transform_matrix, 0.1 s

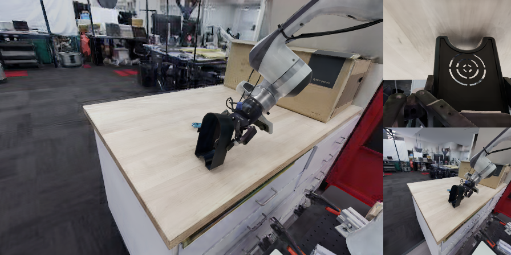R 450 167 75, 9 75 -65, -99 12 0, 84. Camera 108 563 397, 68 -55 -48, -59 -80 9
matrix: -0.084 -0.992 0.093 0.450 -0.649 0.125 0.751 0.167 -0.757 0.003 -0.654 0.075; gripper: 0.084

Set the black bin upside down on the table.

matrix: -0.083 -0.993 0.087 0.448 -0.649 0.120 0.751 0.167 -0.756 0.006 -0.654 0.082; gripper: 0.044
